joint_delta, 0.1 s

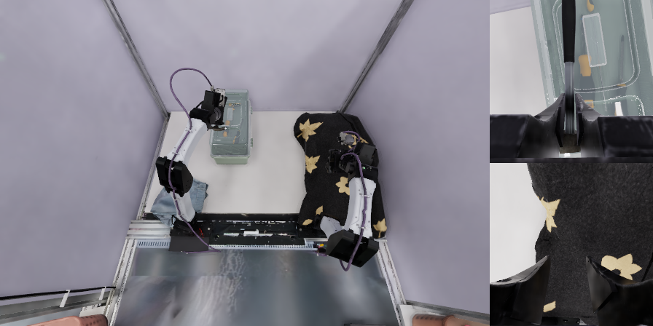R joints -21 57 58 -50 -17 -18, 252 -355 209, 70 6 -71, 8 -100 0, 49. L joints -17 107 108 -43 -10 -3, 485 180 255, 75 -6 -66, -14 -99 -6, 12. Camera -177 29 982, 49 2 -87, 1 -100 -2

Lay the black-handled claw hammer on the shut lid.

R500500500500500500501 L454499539539480464488
